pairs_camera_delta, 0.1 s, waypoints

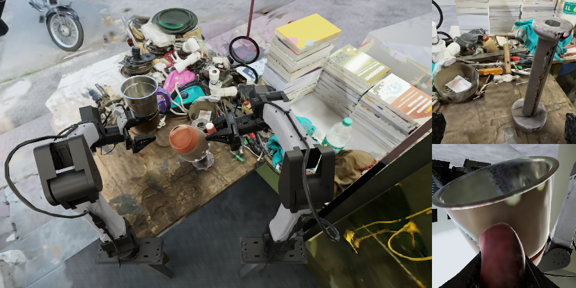R -22 -29 734, -96 24 13, 15 86 -49, 25. L -237 -53 859, 88 -21 44, 43 75 -50, 92. Camera 940, 2 -54 -84

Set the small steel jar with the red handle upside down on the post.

R: position x=+1 y=-29 z=-10 rotation rx=-14.0 ry=-3.5 rz=+5.6 grip=-25 | L: position x=+0 y=+1 z=+0 rotation rx=-0.1 ry=+0.0 rz=-0.5 grip=+1
